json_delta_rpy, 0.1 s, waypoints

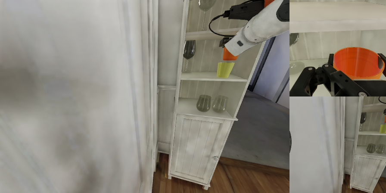R 580 73 426, 90 -40 -16, -40 -92 1, 75. Camera 21 557 382, 92 -2 -38, -3 -100 -3

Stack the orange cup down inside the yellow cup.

{"arm": {"position": {"x": 44.8, "y": -17.4, "z": -1.6}, "rotation": {"roll": -0.2, "pitch": -0.2, "yaw": 0.0}, "grip": 0.40}}
